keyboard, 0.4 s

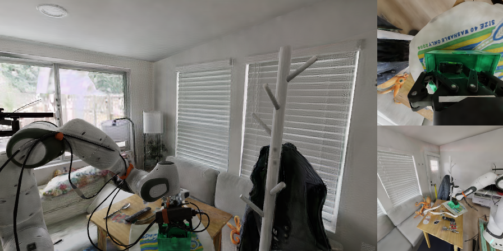R -30 600 771, 16 99 -1, -99 16 -3, 76. Camera 622, 0 13 99, 100 -3 0

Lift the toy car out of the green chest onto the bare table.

> a1 r3 s1 x47
